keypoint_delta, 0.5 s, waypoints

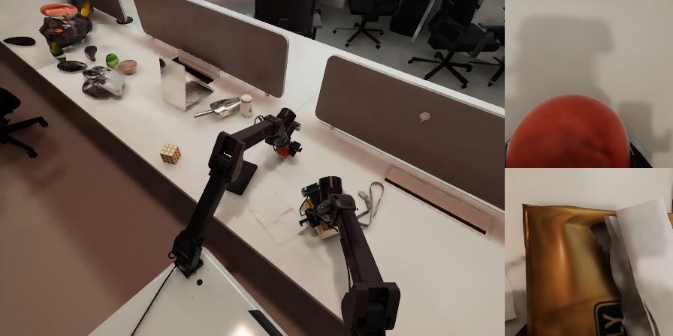R 236 824 440, 3 93 38, 93 -17 33, 39. L 139 823 761, 28 88 38, 81 0 -59, 69. Camera 868, 0 78 62, 100 0 0

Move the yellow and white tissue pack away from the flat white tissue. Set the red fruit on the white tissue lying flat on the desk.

R502496499536493515464507489 L499500500469500524535500476
